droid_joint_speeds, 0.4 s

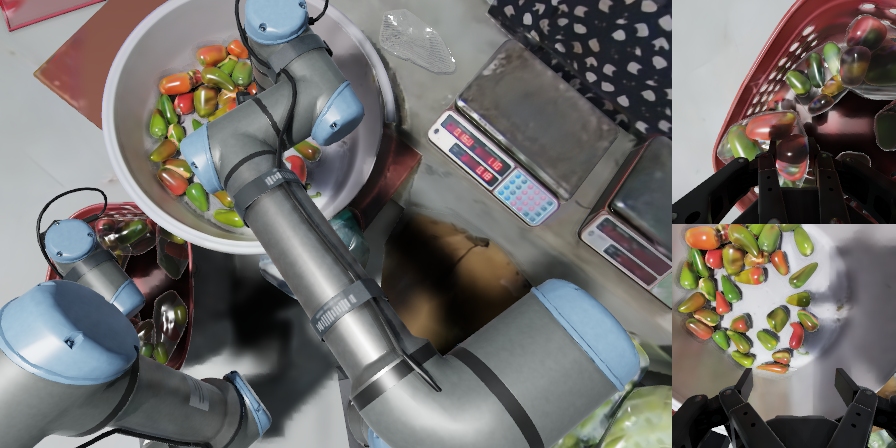R joints -66 -104 -90 -76 90 19, 584 -84 470, -1 0 -100, 8 -100 0, 88. L joints -58 -116 -137 -14 110 8, 369 387 184, -14 30 -94, 38 -86 -33, 36. Camera 240 -53 1290, 16 -12 -98, -16 -98 9

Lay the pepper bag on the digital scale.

[0.00, 0.00, 0.00, 0.00, 0.00, 0.00, 0.00, 0.00, 0.09, 0.00, -0.10, 0.00, 0.00, 1.00]
